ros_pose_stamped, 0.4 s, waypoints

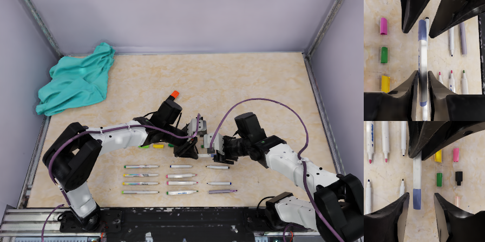R 213 -115 83, 15 76 -63, 97 0 23, 38. L 214 -50 78, -15 -81 -56, -97 1 25, 12. Camera -156 -26 969, 49 2 -87, 0 -100 -3
right_pose: {position: {x: 0.2126, y: -0.1147, z: 0.0834}, orientation: {x: -0.604, y: -0.672, z: -0.370, w: 0.218}}
right_gripper: {position: 0.0383}
left_pose: {position: {x: 0.2139, y: -0.0502, z: 0.0777}, orientation: {x: 0.662, y: -0.585, z: 0.241, w: 0.402}}
left_gripper: {position: 0.0118}

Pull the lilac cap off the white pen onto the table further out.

right_pose: {position: {x: 0.2098, y: -0.1137, z: 0.0741}, orientation: {x: -0.610, y: -0.669, z: -0.363, w: 0.220}}
right_gripper: {position: 0.0384}
left_pose: {position: {x: 0.2131, y: -0.0502, z: 0.0746}, orientation: {x: 0.664, y: -0.584, z: 0.237, w: 0.401}}
left_gripper: {position: 0.0000}
